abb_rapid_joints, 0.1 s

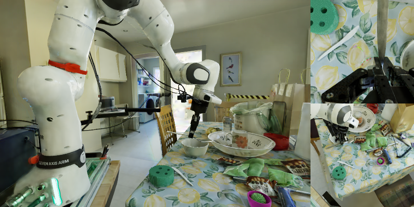R joints 8 18 12 -120 4 123 37, 473 200 145, -26 4 -97, 33 94 -5, 8. Camera 264 -482 355, 6 99 -8, 100 -7 -4
MoveAbsJ [8.4,17.6,11.9,-120.2,4.4,123.4,37.3], vmax, fine, tool0;
g_MoveTo 7.7;

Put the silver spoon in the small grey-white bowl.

MoveAbsJ [11.2,25.1,13.7,-108.3,1.9,113.9,34.0], vmax, fine, tool0;
g_MoveTo 0.3;
